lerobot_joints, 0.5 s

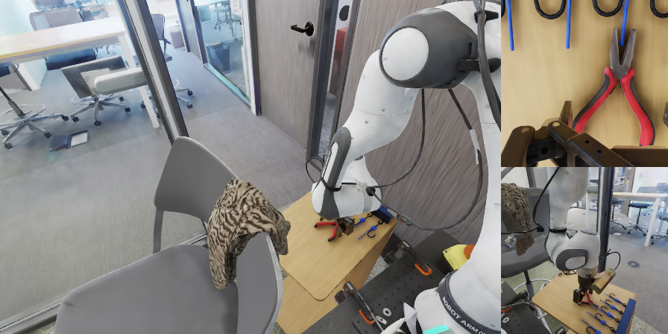R joints -9 36 4 -149 18 184 -115, 381 -40 39, 0 4 -100, -100 -1 0, 87. Camera 70 435 840, 65 -35 -67, -54 -83 -9
{"j1.pos": -9.0, "j2.pos": 35.9, "j3.pos": 4.5, "j4.pos": -148.9, "j5.pos": 18.3, "j6.pos": 184.1, "j7.pos": -115.0, "grip.pos": 100}

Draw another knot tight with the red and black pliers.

{"j1.pos": -9.8, "j2.pos": 36.4, "j3.pos": 5.6, "j4.pos": -148.6, "j5.pos": 19.4, "j6.pos": 184.8, "j7.pos": -114.1, "grip.pos": 100}
